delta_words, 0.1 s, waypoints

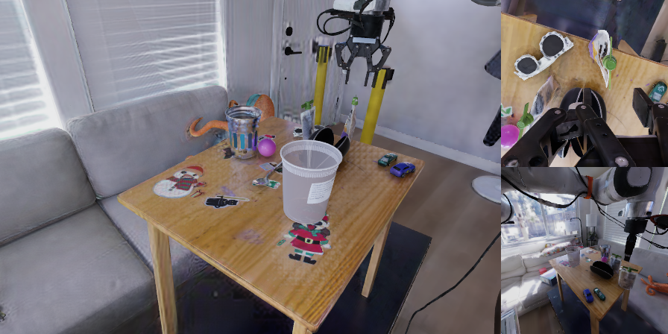R 288 251 869, -2 100 -1, 94 1 -35, 45. Camera 433, 0 52 86, 100 -1 0

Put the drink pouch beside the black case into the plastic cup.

R right 6 down 3 away 17 tipright 1 close 1
